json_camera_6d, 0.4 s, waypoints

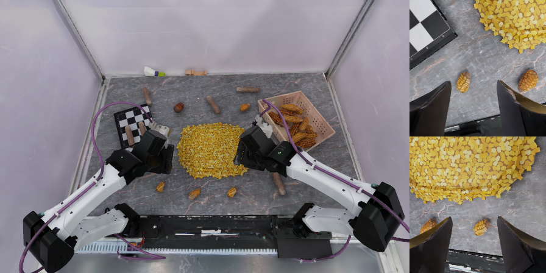R 139 86 894, -18 -5 98, 95 23 19, 55. L -147 98 892, 21 -6 98, 97 15 -20, 51. Camera 959, -4 -49 -87
{"right": {"position": [0.139, 0.086, 0.894], "rotation": [0.233, -0.972, -0.006, 0.955, 0.228, 0.190], "gripper": 0.055}, "left": {"position": [-0.147, 0.098, 0.892], "rotation": [0.135, -0.987, -0.092, 0.969, 0.151, -0.197], "gripper": 0.051}}

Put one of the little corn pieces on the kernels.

{"right": {"position": [0.104, 0.180, 0.924], "rotation": [0.643, -0.753, 0.142, 0.763, 0.613, -0.204], "gripper": 0.055}, "left": {"position": [-0.172, 0.170, 0.951], "rotation": [0.342, -0.936, 0.081, 0.918, 0.314, -0.241], "gripper": 0.051}}
